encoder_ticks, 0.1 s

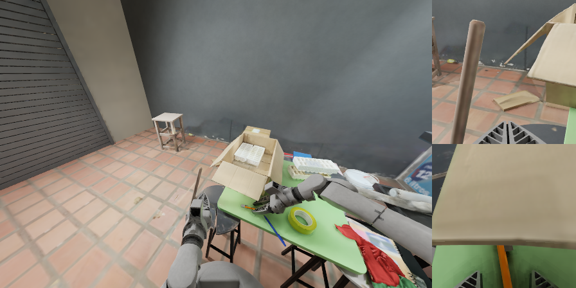R joints -52 -63 -15 -112 21 -34 50, 449 -195 19, 24 55 -80, 91 -41 -1, 39. L joints 96 0 23 -133 12 17 13, 448 83 119, 95 -6 -31, -6 -100 0, 0. Base. Camera 44 23 664, 86 0 -51, 0 -100 0
1451,1329,1878,776,2283,1658,2622,39,3142,2044,2304,532,2188,2242,2198,0,0,0,2048

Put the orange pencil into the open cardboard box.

1452,1330,1877,778,2282,1661,2621,40,3142,2044,2304,532,2188,2242,2198,0,0,0,2048
